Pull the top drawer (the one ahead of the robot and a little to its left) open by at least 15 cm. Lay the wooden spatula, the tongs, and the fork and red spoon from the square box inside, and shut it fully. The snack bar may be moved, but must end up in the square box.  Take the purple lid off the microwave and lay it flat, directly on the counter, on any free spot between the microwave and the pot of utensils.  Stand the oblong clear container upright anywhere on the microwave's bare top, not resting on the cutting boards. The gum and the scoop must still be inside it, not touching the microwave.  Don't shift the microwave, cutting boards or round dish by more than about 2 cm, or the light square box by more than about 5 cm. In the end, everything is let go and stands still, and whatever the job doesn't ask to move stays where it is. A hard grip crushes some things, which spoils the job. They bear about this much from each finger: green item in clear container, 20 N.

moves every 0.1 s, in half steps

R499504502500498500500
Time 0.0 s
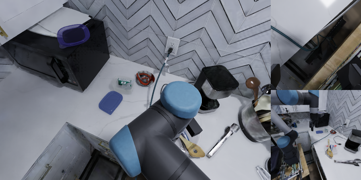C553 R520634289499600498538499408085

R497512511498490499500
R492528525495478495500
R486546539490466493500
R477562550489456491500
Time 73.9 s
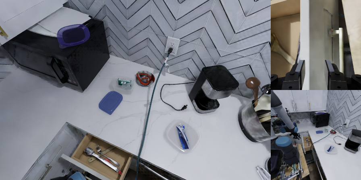C553 R434708270547583529463549421026

R500536494
R500534494
R500536494
R501536496
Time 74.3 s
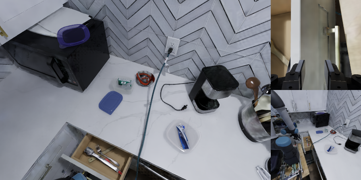C553 R434714270547583529463549421026

R501536496
R501534496
R501522496
R501524498
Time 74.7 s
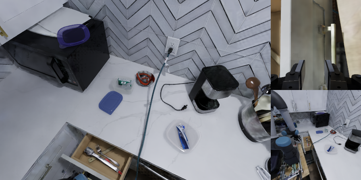C553 R434719269547583529463549421026

R504528499499498498500
R504536499
R504534501
R502534501
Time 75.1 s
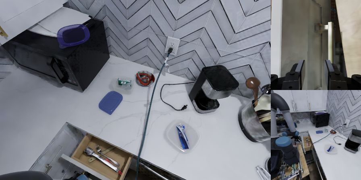C553 R434725270547583530464549420026

R503534503502500499500
R503534503
R503528503
R508518512503500497500
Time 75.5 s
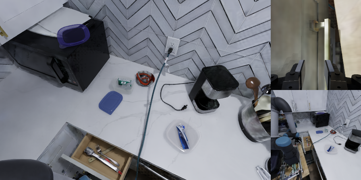C553 R435730270548582531464550421026

R511508524505500496500
R515504531507500496500
R515504531507500496500
R517504531507500496500
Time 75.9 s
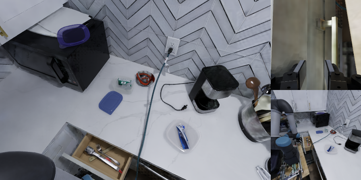C553 R437731275549580534466554423026

R515504533507500496500
R515504533508502498500
R515504533507502496500
R512504520
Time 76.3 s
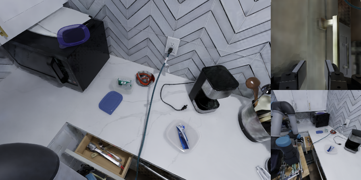C553 R439732281551577538467558426026

R512502520503500497500
R513502523506500498500
R515502531507500496500
R515504531507500496500
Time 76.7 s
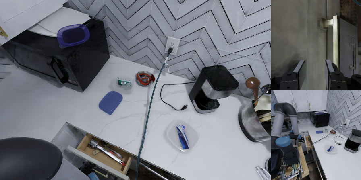C553 R441732285552575540468561428026

R515504531507500496500
R517504533508500498500
R517502533507502496500
R517502533507502496500
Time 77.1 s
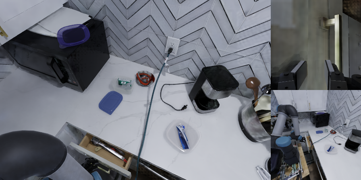C553 R444732291554572544469565431026

R510502520
R512502520506500498500
R513502523505500496500
R517502533507500496500
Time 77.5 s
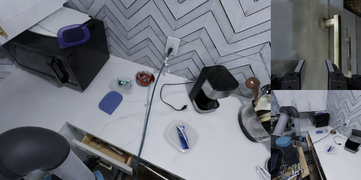C553 R446733295555570546470568433026

R515502533507500496500
R515504531508500498500
R515504531507500496500
R517504531507502496500
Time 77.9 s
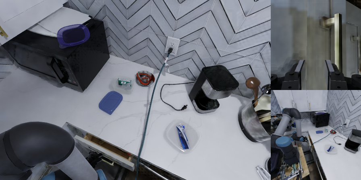C553 R448733300556566550472572436026

R517502531507502496500
R512502520
R512502520503500497500
R513502523505500496500
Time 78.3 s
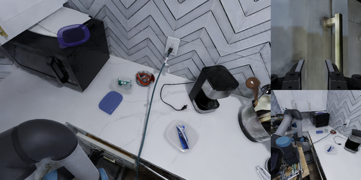C553 R450733304557564551473574439026

R517504533507500496500
R517504531508500498500
R517504531506500498500
R517502531505500496500
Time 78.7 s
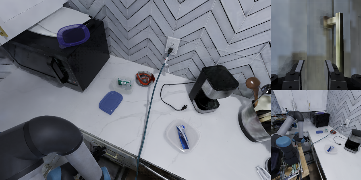C553 R453733310558561554474577442026

R517502531507502496500
R517504531507502496500
R512504520
R508502512
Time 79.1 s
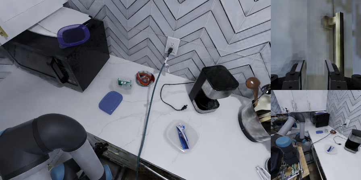C553 R455734315559557556475580445026

R506500507
R507502509
R506502507
R504502505
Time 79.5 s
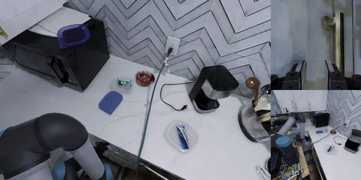C553 R455734316560557556475580445026

R503502503
R503502503
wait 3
R486474464
R469446428
R459410414493496504500
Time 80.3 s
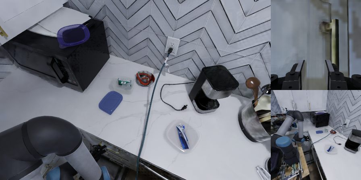C553 R452728308560558556475579444026

R461400428485494506500
R466384451472488512500
R469378465466486514500
R479370485463482517500
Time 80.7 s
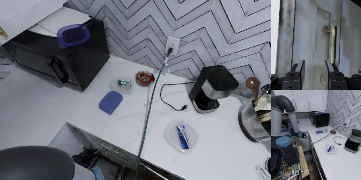C553 R446707300551571549475566430026

R485370498463480517500
R497372518465478516500
R502372531468476513500
R506374538470474512506
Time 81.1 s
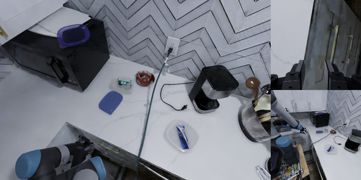C553 R445684302538585538481547414026

R505372540470474512506
R507374540468474513508
R507372542468476513500
R505420526479484508500
